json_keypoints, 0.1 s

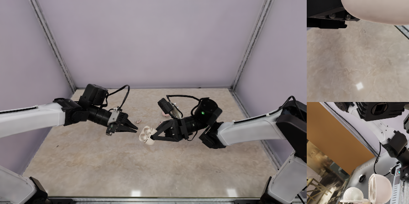R 145 -12 263, -42 91 9, 61 35 -71, 23. L 211 69 214, -14 -90 -40, -88 30 -37, 7. Camera -153 -16 674, 75 2 -67, 1 -100 -2
{"right": {"points": [194.8, -120.5, 252.6, 132.0, -19.4, 278.6, 158.0, -4.4, 248.3]}, "left": {"points": [227.8, 177.7, 262.4, 198.9, 73.3, 209.1, 222.4, 65.2, 219.0]}}

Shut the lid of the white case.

{"right": {"points": [204.8, -112.7, 230.7, 151.5, -5.5, 243.6, 162.3, -0.1, 227.7]}, "left": {"points": [225.4, 164.0, 255.9, 183.6, 60.4, 210.1, 204.6, 50.4, 220.7]}}
